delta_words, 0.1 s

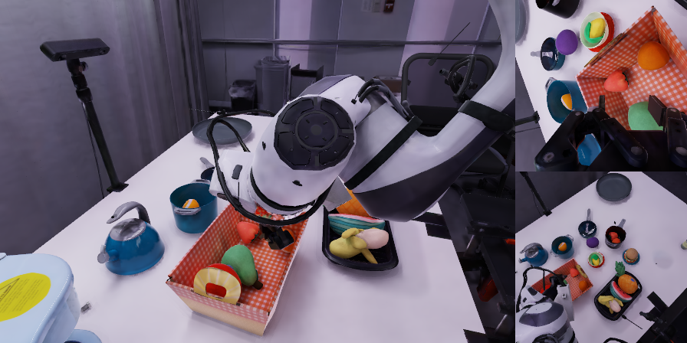R -2 365 451, -15 78 61, 48 60 -64, 60. Camera 494, 0 50 87, 100 1 0

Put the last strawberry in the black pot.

R left 2 down 5 away 3 cw 1 tipleft 1 close 1
